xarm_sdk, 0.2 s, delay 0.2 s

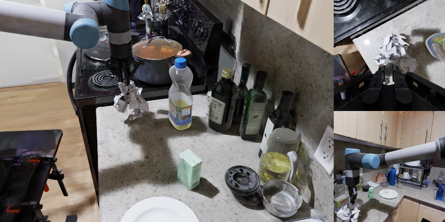R 500 215 191, 0 0 -100, 95 -31 0, 13. Camera 578 -691 719, 7 80 -60, 100 -9 0
arm.set_servo_cartesian([499.6, 214.5, 190.7, -179.9, 0.2, 71.9])
arm.set_gripper_position(132)

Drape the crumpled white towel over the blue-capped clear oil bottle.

arm.set_servo_cartesian([500.5, 214.0, 193.7, -180.2, -0.3, 71.8])
arm.set_gripper_position(0)
